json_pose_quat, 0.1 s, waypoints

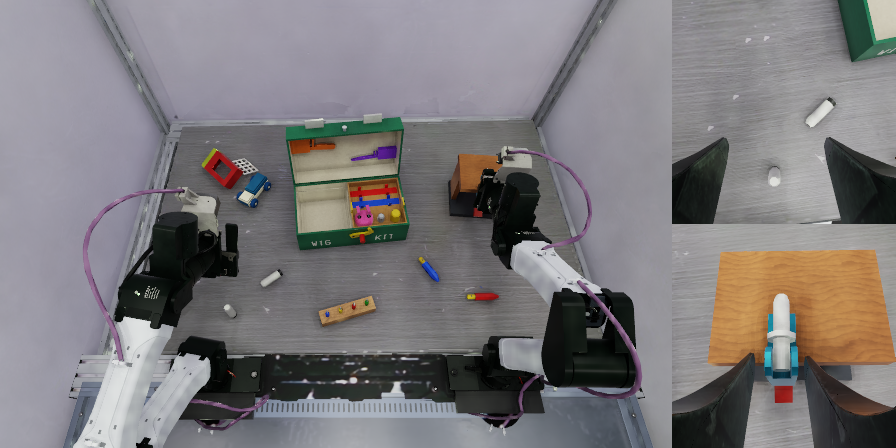R 395 -326 156, 93 -10 -34, -10 -99 0, 37. L 207 275 212, 76 -7 -64, -9 -100 -1, 71. Camera -159 17 955, 50 2 -87, 0 -100 -2
{"right": {"position": [0.395, -0.326, 0.156], "rotation": [0.029, 0.818, -0.042, 0.573], "gripper": 0.037}, "left": {"position": [0.207, 0.275, 0.212], "rotation": [0.016, 0.906, -0.043, 0.421], "gripper": 0.071}}

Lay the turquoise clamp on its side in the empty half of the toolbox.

{"right": {"rotation": [0.029, 0.817, -0.044, 0.574], "gripper": 0.038}, "left": {"rotation": [0.016, 0.908, -0.044, 0.416]}}
